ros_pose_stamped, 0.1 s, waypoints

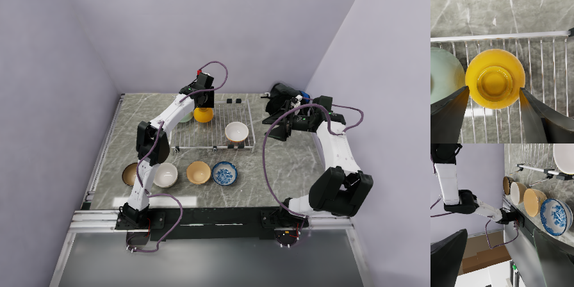R 297 -214 272, 38 88 -30, 0 -32 -95, 86. L 539 48 143, 72 -4 -69, -5 -100 0, 64. Camera -123 9 855, 51 -2 -86, -2 -100 2
right_pose: {position: {x: 0.2974, y: -0.2144, z: 0.2722}, orientation: {x: -0.799, y: 0.111, z: -0.156, w: 0.570}}
right_gripper: {position: 0.0855}
left_pose: {position: {x: 0.5389, y: 0.0483, z: 0.1432}, orientation: {x: 0.919, y: -0.023, z: 0.393, w: 0.012}}
left_gripper: {position: 0.0642}

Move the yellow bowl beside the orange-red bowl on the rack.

right_pose: {position: {x: 0.2980, y: -0.2138, z: 0.2726}, orientation: {x: -0.798, y: 0.108, z: -0.157, w: 0.571}}
right_gripper: {position: 0.0860}
left_pose: {position: {x: 0.5418, y: 0.0502, z: 0.1258}, orientation: {x: 0.918, y: -0.022, z: 0.396, w: 0.007}}
left_gripper: {position: 0.0638}
